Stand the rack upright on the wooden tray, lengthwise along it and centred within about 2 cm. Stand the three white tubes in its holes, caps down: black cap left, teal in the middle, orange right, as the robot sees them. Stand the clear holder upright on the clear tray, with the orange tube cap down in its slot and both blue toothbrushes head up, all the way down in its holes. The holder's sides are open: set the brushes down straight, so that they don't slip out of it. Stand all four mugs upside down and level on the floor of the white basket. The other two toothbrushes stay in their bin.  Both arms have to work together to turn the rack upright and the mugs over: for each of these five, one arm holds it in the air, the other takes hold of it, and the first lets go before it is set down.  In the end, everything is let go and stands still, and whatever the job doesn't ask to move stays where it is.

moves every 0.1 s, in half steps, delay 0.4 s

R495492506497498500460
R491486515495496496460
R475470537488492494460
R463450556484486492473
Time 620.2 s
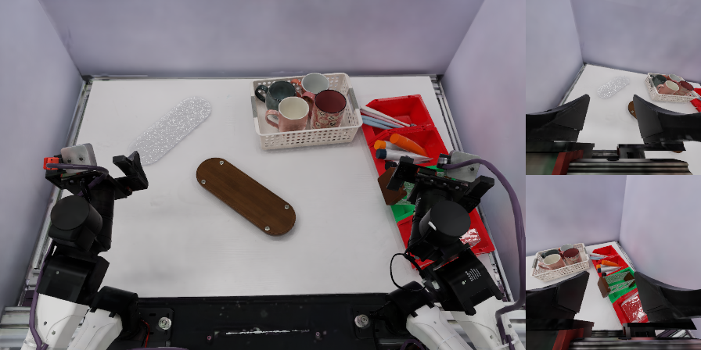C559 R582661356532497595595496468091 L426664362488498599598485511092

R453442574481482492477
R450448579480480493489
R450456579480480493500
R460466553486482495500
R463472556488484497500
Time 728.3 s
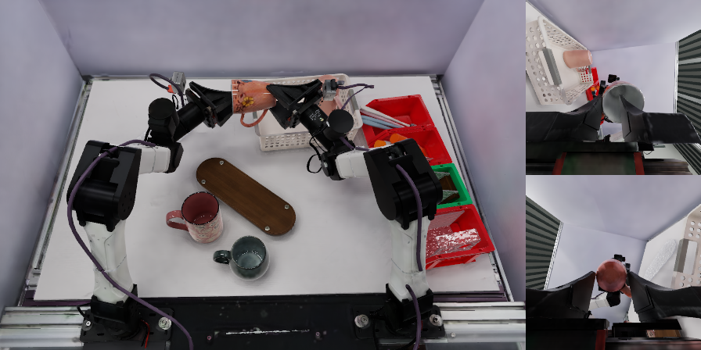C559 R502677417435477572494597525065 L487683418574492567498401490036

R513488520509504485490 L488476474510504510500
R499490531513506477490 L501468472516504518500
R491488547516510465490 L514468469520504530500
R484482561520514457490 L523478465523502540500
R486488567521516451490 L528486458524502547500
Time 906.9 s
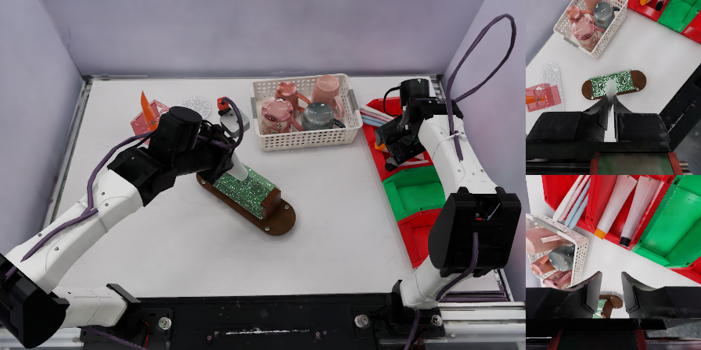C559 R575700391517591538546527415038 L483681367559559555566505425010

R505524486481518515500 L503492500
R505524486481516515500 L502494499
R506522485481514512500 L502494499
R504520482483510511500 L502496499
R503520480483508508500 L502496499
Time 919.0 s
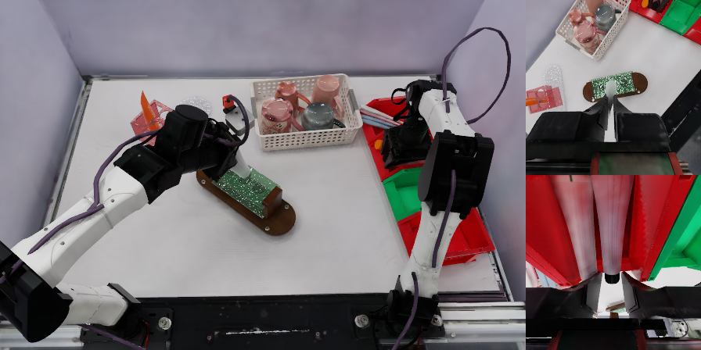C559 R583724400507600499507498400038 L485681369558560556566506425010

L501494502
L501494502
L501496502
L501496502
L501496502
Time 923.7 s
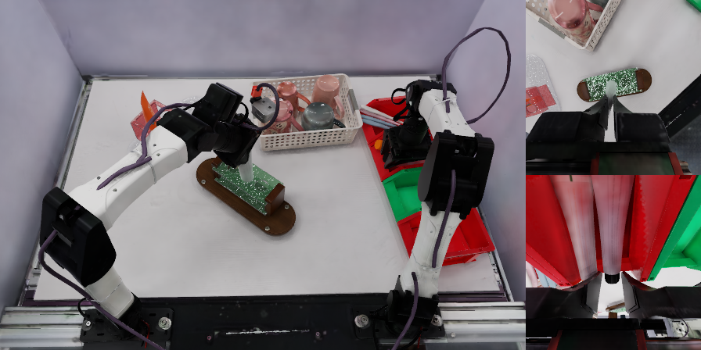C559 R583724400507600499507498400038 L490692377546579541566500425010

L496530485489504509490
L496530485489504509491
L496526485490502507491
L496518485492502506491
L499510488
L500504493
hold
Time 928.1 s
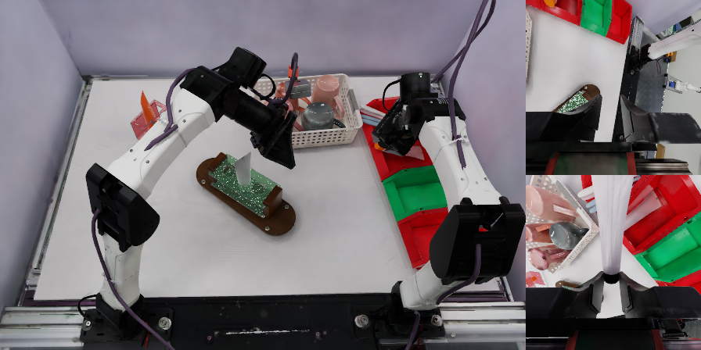C559 R570693390509583555584523451027 L516672362581556482519446418041

R432476510546462465490
R424476506546464467490
R441474512542476475490
R443472508541478478490
R442474504544480481490
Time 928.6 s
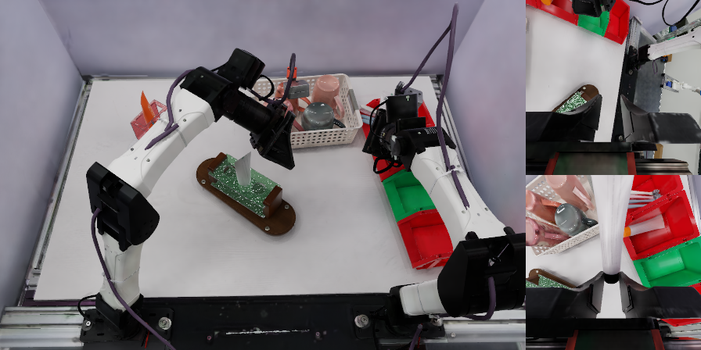C559 R563694385505571570597512480027 L515673362581555481518444419041

R446478499541482484490
R440478488542480485490
R442474487546482487490
R447474487543484490490
R446476479544484491490
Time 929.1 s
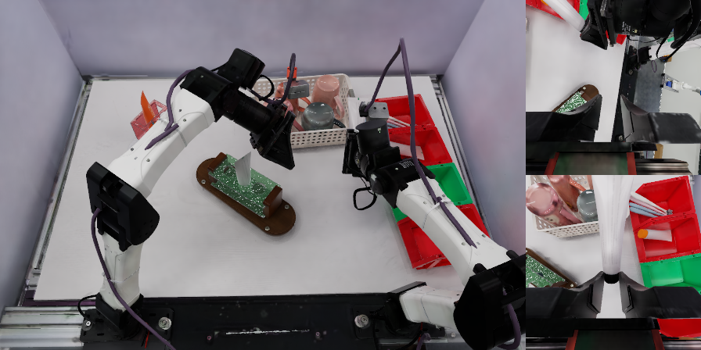C559 R551698378499560580600499502027 L515673362581555481518444419041

R450476475546484495490
R454478473545486496490
R458480465544484499490
R463476468545488503490
R467480467542488505490
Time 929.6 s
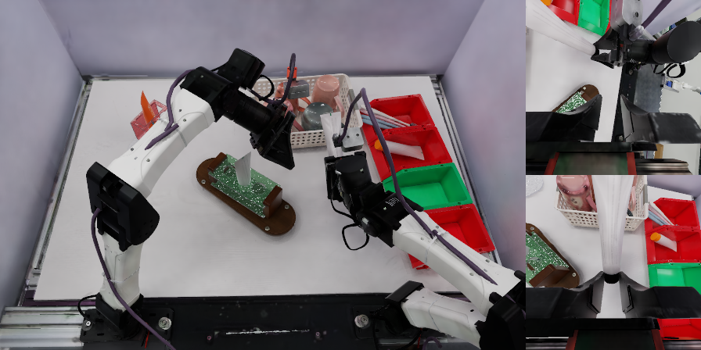C559 R542700370491549587598489517027 L515673362581555481518445419041

R474474482533494507490
R480470490530498510490
R484470492527500509490
R485478487525498509490
R486480488522500509490
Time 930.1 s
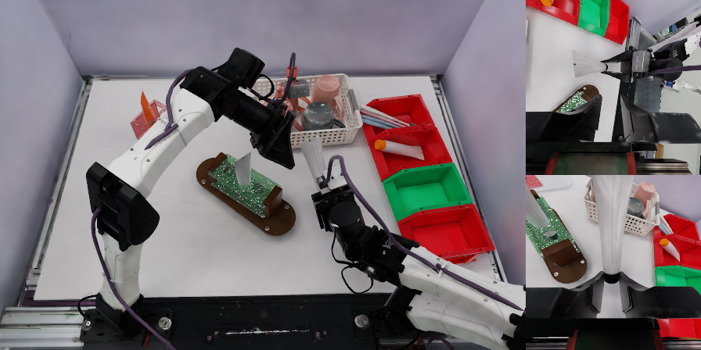C559 R536705358478534591593479530027 L515672362581555481518445419041

R487476493519500511490
R489476496517502512490
R489478496516502511490
R489480496516502511490
R490482493515500509490
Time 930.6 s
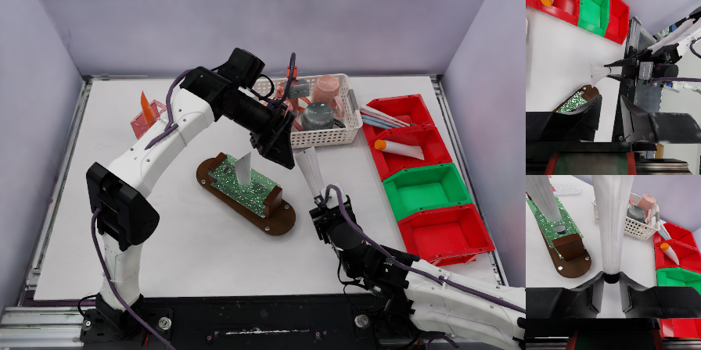C559 R534706353473525593591475533027 L515672362581555481518445419041

R492482496513502510490
R493476500511502511490
R491474505510504513490
R489476506509504511490
R489480506507504510490
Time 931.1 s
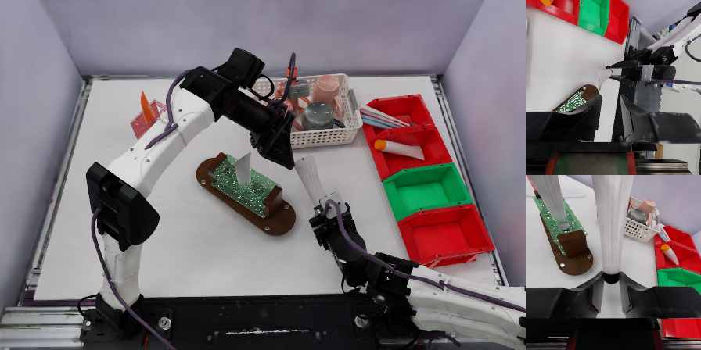C559 R534708351470521593590474535027 L515672362581555481518445419041

R491480505506504508490
R491484505506502508490
R494484505505502506490
R495486504503502508490
R497492502
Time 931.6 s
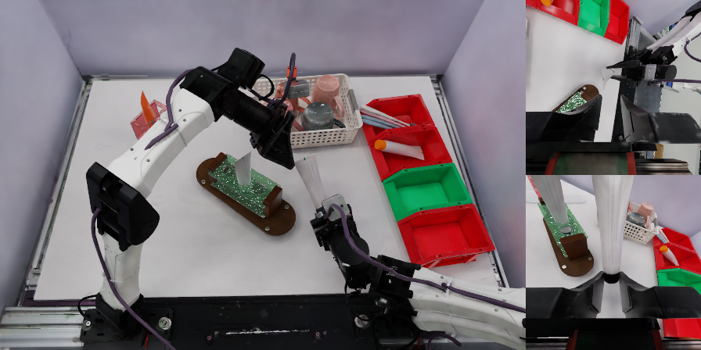C559 R534706351470518594591476533027 L515672362581555481518445419041

R497496500
hold
hold
hold
hold
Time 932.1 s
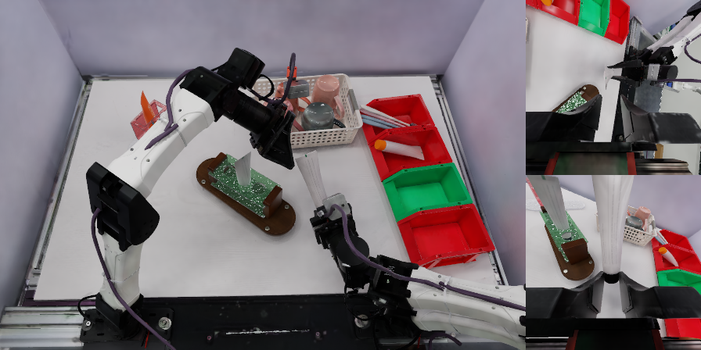C559 R533704352471515595592478531027 L515673362581555481518445419041

L504504502497500500500
L507508502496498501500
L517516502493498500500
L527524502491496502500
L537530502490496500500
L543532500492496499500
L543534497492498499500
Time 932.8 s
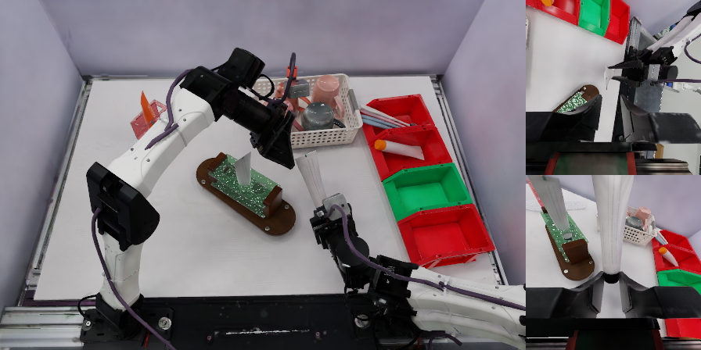C559 R533704352471515595592478531027 L515673362581555481519445419041

L532530498493498500500
L528528501494496502500
L523526500496496501500
L523524497
L525526496
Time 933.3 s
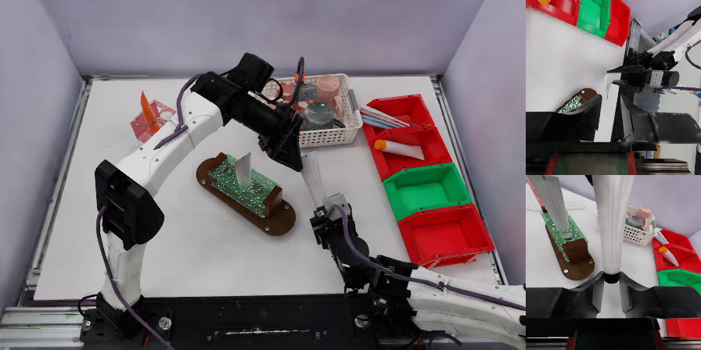C559 R533704352471515595592478532027 L520676362581555480519442421041

L520518497
L520518497
L520522497
L516522498
L513520497
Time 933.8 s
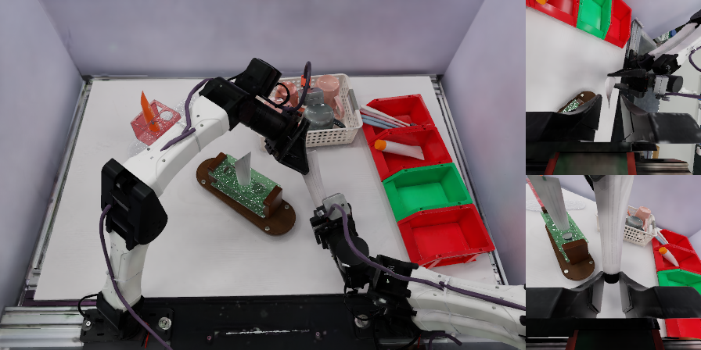C559 R533704352471515595592478531027 L524678362582554480520442421041

L509520498
L507518500
L506518498
L506518498
L506516498
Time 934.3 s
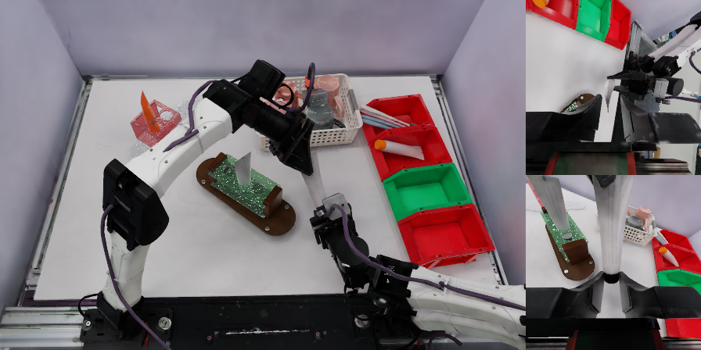C559 R533704352471515595592478531027 L525679362582554481520442421041

L506510498
L504504499
hold
hold
hold
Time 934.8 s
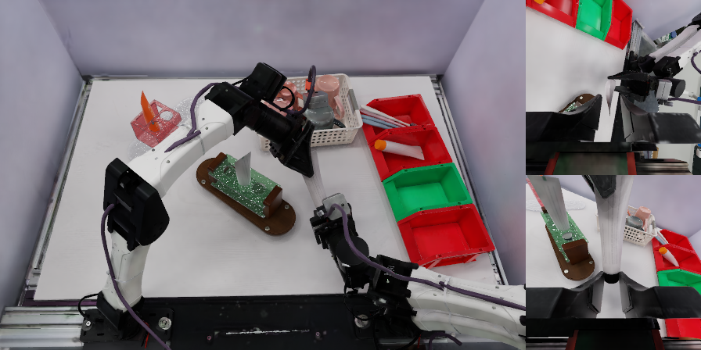C559 R533704352471515595592478531027 L526681361581555480521441422041

L497498500500500500460
L497498500500500500460
L497498500500500500471
L498494494497502500488
L500494493496502498488
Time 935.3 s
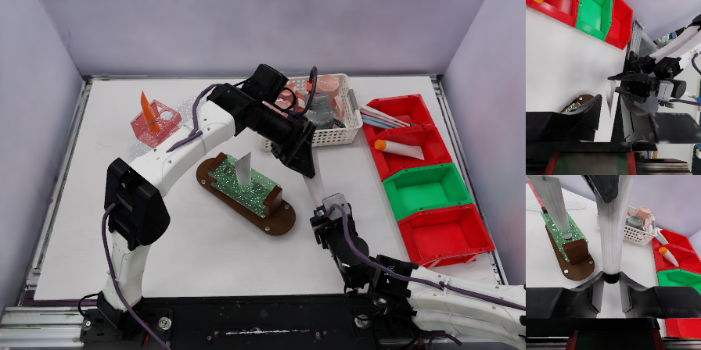C559 R533704352471515595592478531027 L526681361581554480521441422029

L500494493496502498488
L500494493
L500494493
L500494493
L500494493
L500494493
L500494493
L500494493
L500494493
L501494494
L501494494
L501494494
L501494494
L501494494
L501494494
L501494494
L501496494
L501496494
L502496496
L502496496
L502496496
L502496496
L502496496
L502496496
L502496496
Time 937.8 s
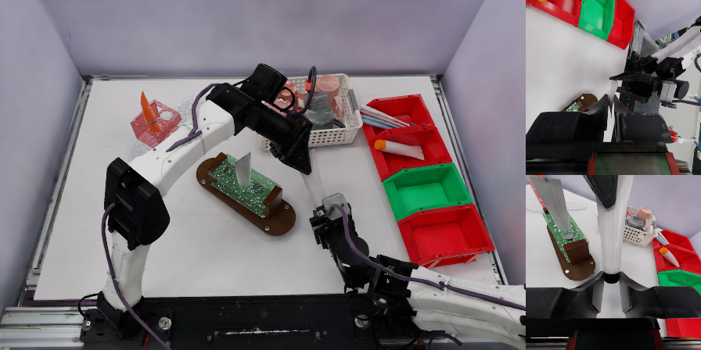C559 R533703352471515594592478532027 L526682362581555481522441422012

L502496496
R503502500500500497514 L502496496
R503502500500500497511 L502496496
R503502500499500498511 L502498496
L500506513510496503490
L497516532518492507490
L496518538519490508490
R500504500 L496518538519490508490
R500504500 L497518535519490508490
L497520532517490509490
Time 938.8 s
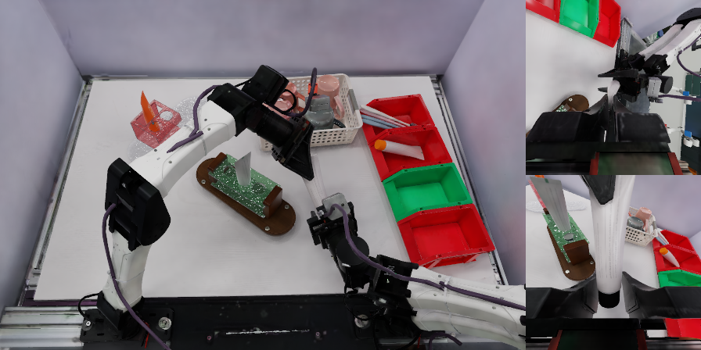C559 R533703352471515594592479532038 L527679357582550472515433427010

L498518527515492509490
L497516520510494507490
L498510514506496505490
L499508508
L500504503
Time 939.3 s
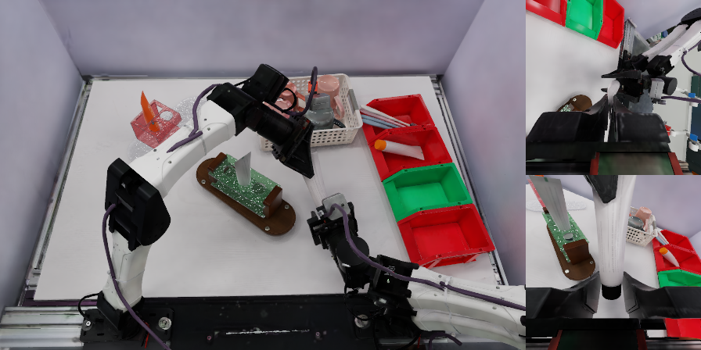C559 R533704351471515594592478532038 L527679359582552476518438424010

hold
hold
hold
hold
hold
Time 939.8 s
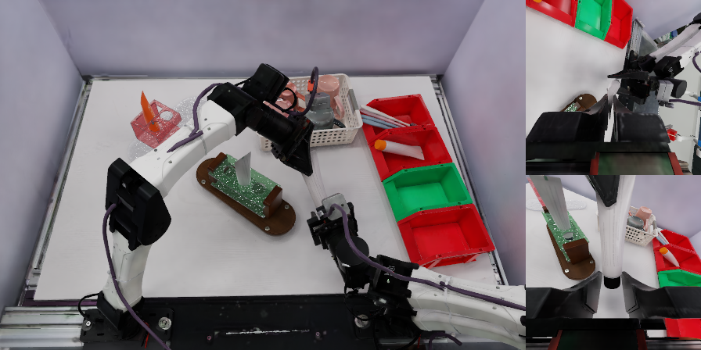C559 R533704351471516594592478532038 L526681361581555480521441422010

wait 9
R504498492 L493490500502498499491
R505496484 L482480503506496498491
R511494469 L463460508516492498491
R516494455 L443440514527488499491
R521494459 L437430513530488500491
R525500470498510497500 L427418513537486499491
R529504482496514495500 L422420510540484502491
R529504485495514496500 L413428509539482505491
R524504489497512500500 L429452506530484507491
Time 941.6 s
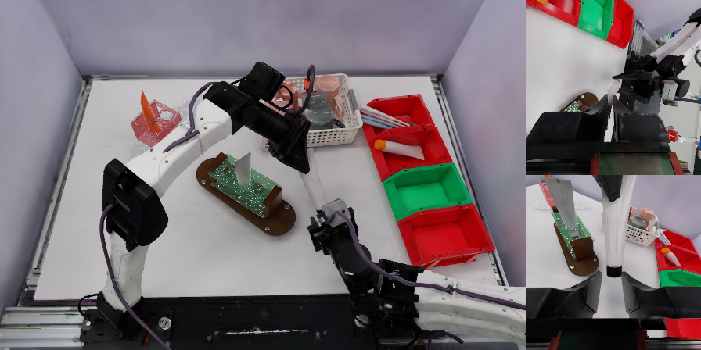C559 R532701346466514593591480537038 L523677363582555485522445419010

R521502501494514505500 L426456506530484507491
R515502513490516507500 L424460506530482510491
R511498521487518510500 L412456504534480512491
R508500517488514507500 L426460506530482510491
R503506518485512509500 L423456501533482510491
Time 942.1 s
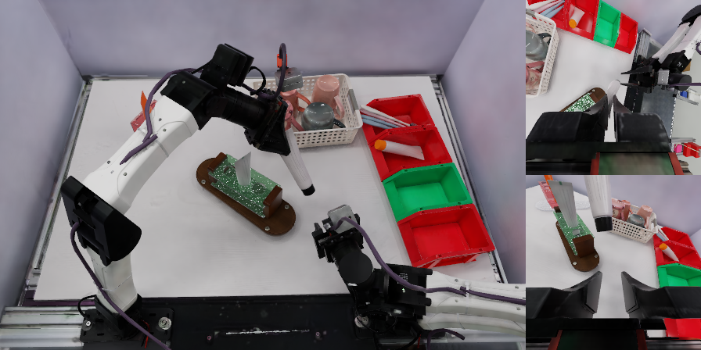C559 R534701343469517594592481534038 L512663364584554501526461412010

R501508522481512515500 L419458497533482510491
R500506530478516517500 L408460498533478513491
R501508522483512513500 L424470500527480512491
R496510518481510515500 L422464497531480511491
R497510520481512517500 L420468494530480512491
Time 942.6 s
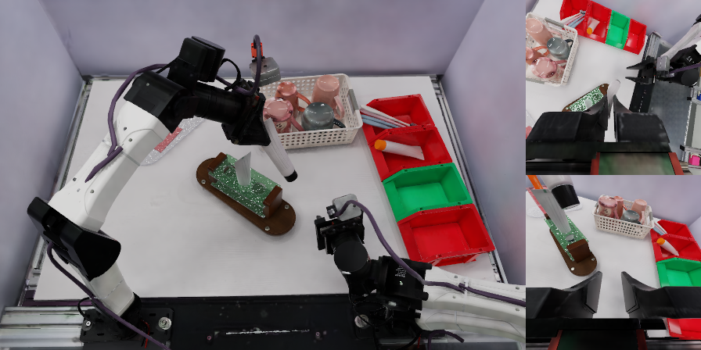C559 R535699347477521595596488526038 L503656364583555514533474409010

R502506529479516521500 L405468492534476514491
R501508522482514516500 L422472497527478512491
R501510517482512516500 L421470490530478512491
R502510519482514519500 L419474489529478515491
R505508529479518521500 L405476488531474517491
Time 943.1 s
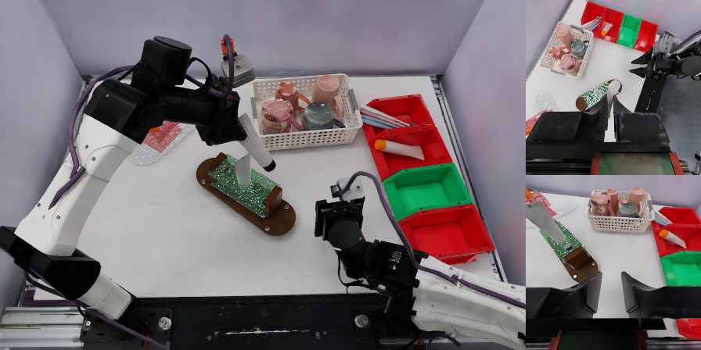C559 R535698353485529594599501515038 L489648363579554531542490410010

R506508521485514517500 L421482493527478515491
R507510525481516522500 L417482491529474515491
R509512531478520524500 L414488493533472517491
R515506546474528532500 L425518520532470518491
R519506551472532536500 L439534545532472516491
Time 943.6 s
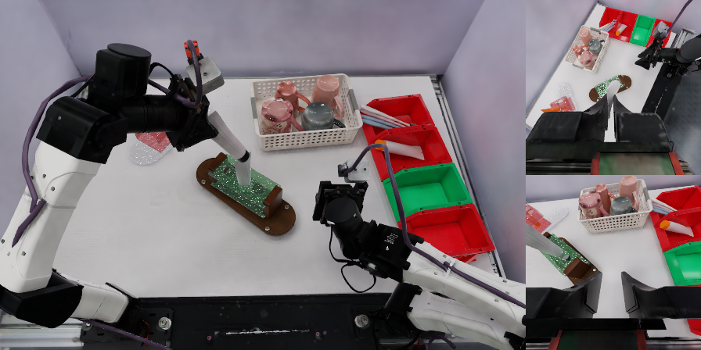C559 R536698360492537592599513503038 L477641359573550546550506414010

R515516539474528532500 L470550569528476514491
R514518527476524531500 L489560587525480509491
R513512523482522529500 L500560591525482506491
R508508514486516521500 L500534573525486503491
R512510519486516521500 L500530566527486502491
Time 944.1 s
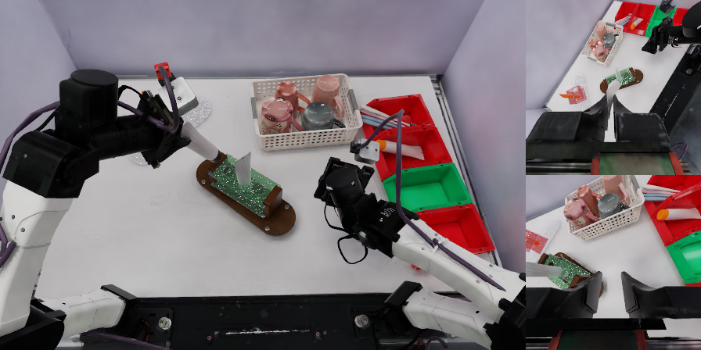C559 R539698369501549587595528483038 L467646357565550558557519420010

R517510522483520523500 L500530563528486501491
R521510527484522525500 L501540560526486500491
R527510532482528529500 L498538550522488503491
R528512534482530532500 L499522544523490500491
R535512539480534536500 L505514536518492501491
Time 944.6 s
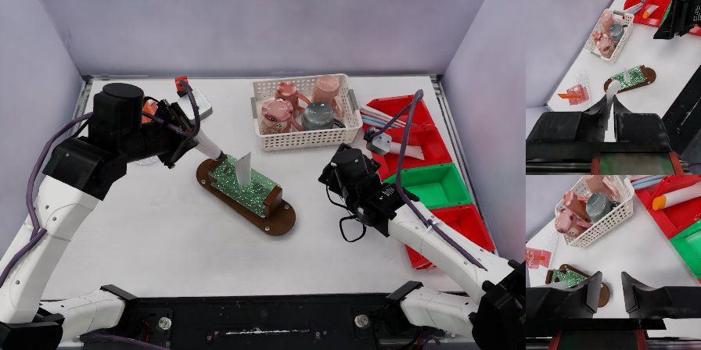C559 R541699375504557582587539469038 L468660368561550562559523423010

R539514541478536537500 L509518531511494501491
R541516537479536539500 L518534527501498504491
R541516537479536539500 L525552526494500505491
R543516533480538540500 L524562522489500506491
R546514533482538539500 L522558516489500506491
